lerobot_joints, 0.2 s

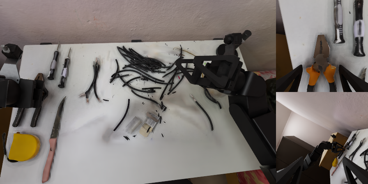R joints -26 17 23 -64 -114 35 57, 501 -79 163, 29 92 26, 46 10 -88, 73. L joints 35 -42 -46 78 55 14 -63, 507 318 18, 34 -6 -94, -17 -99 0, 68. Camera 329 79 459, 34 -12 -93, -9 -99 10
{"right_j1.pos": -25.9, "right_j2.pos": 16.6, "right_j3.pos": 23.2, "right_j4.pos": -64.0, "right_j5.pos": -114.2, "right_j6.pos": 34.6, "right_j7.pos": 57.2, "right_grip.pos": 73, "left_j1.pos": 35.4, "left_j2.pos": -41.6, "left_j3.pos": -46.3, "left_j4.pos": 78.4, "left_j5.pos": 55.0, "left_j6.pos": 13.9, "left_j7.pos": -62.9, "left_grip.pos": 68}

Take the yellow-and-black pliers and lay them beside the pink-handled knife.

{"right_j1.pos": -25.8, "right_j2.pos": 16.6, "right_j3.pos": 23.2, "right_j4.pos": -64.0, "right_j5.pos": -114.2, "right_j6.pos": 34.6, "right_j7.pos": 57.2, "right_grip.pos": 75, "left_j1.pos": 36.5, "left_j2.pos": -42.1, "left_j3.pos": -45.6, "left_j4.pos": 79.5, "left_j5.pos": 55.1, "left_j6.pos": 14.1, "left_j7.pos": -65.1, "left_grip.pos": 69}
